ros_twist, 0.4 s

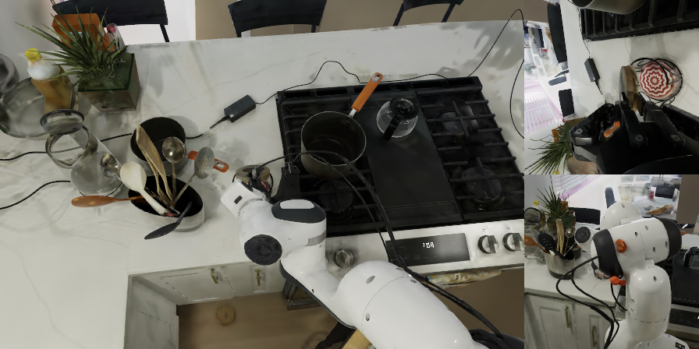R 615 -132 161, 58 -49 -65, -49 43 -76, 20. Camera 298 162 1031, 32 -33 -89, -72 -69 0

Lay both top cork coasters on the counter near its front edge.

twist: {linear: {x: -0.018, y: 0.032, z: 0.001}, angular: {x: -0.07, y: -0.07, z: 0.00}}
gripper: {position: 0.000}
